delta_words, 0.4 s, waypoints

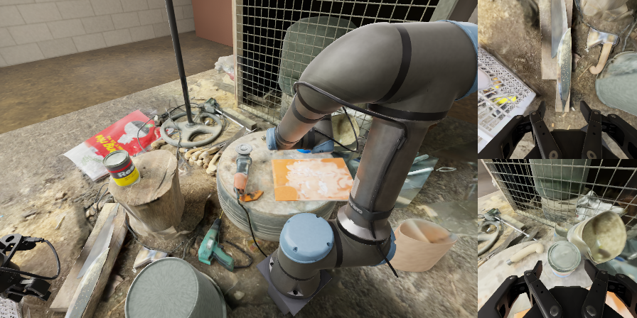R 310 562 855, 18 71 68, 97 0 -26, 88. L -582 687 208, 5 100 -2, 100 -5 3, 74. Camera 919, -1 66 75, 100 1 0

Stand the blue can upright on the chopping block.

R right 7 down 70 away 10 cw 1 L open 1
